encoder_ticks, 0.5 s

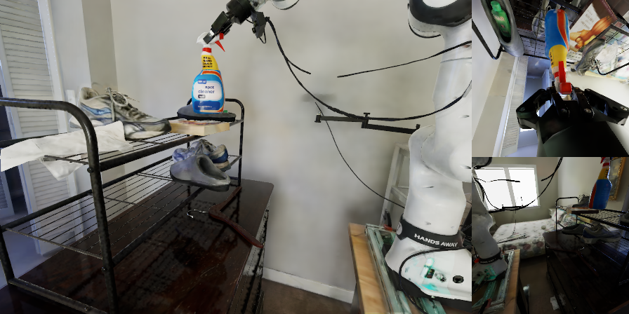R joints 3 0 -17 -86 30 121 -41, 690 -87 599, 65 28 -71, -36 93 5, 34. Camera 287 674 436, 33 -90 -27, -93 -36 5
2078,2048,1854,1071,2388,3428,1576,34

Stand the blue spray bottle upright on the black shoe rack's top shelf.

2105,2224,1858,1228,2313,3530,1744,0
